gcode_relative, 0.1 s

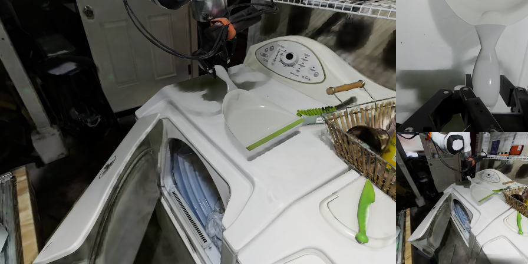R 713 -13 158, 25 6 -97, -97 4 -25, 35. Camera 285 -541 450, 44 67 -61, 82 -57 -3

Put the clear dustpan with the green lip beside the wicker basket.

G91 G1 X0.9 Y-22.1 Z-4.9 A0.0 B0.0 C-0.6 S0.1
